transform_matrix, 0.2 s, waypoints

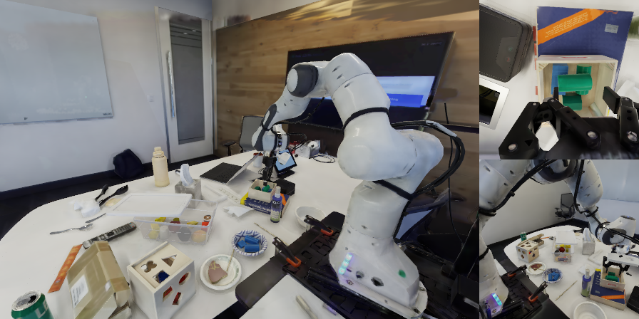R 577 -298 136, 1 1 -100, -41 91 1, 68. Camera -94 563 658, 68 -65 -34, -68 -73 3
matrix: -0.911 -0.412 0.009 0.577 -0.411 0.911 0.013 -0.298 -0.013 0.008 -1.000 0.136; gripper: 0.068

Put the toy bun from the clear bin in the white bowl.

matrix: -0.871 -0.489 -0.037 0.575 -0.490 0.871 0.030 -0.251 0.017 0.044 -0.999 0.163; gripper: 0.058
